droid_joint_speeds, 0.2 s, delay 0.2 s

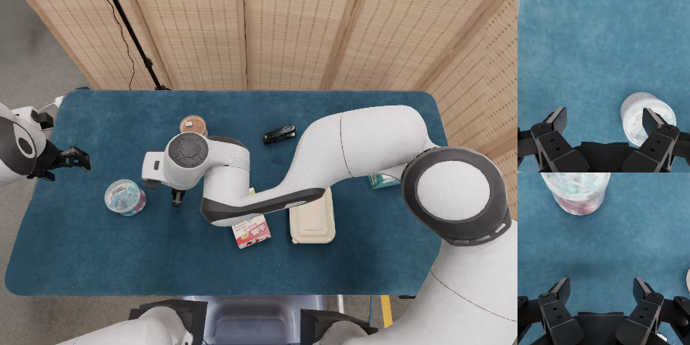R joints -17 58 68 -118 -77 140 -42, 396 245 94, 10 32 -94, 99 1 11, 73. L joints 22 -2 13 -142 0 141 -32, 387 520 162, 1 0 -100, 37 -93 0, 85. Camera 146 3 855, 37 2 -93, 7 -100 1

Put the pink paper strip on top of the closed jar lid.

[-0.09, 0.07, 0.04, 0.22, 0.17, -0.34, -0.75, 0.62, 0.15, 0.01, 0.15, 0.13, -0.01, -0.11, 0.07, 0.00]
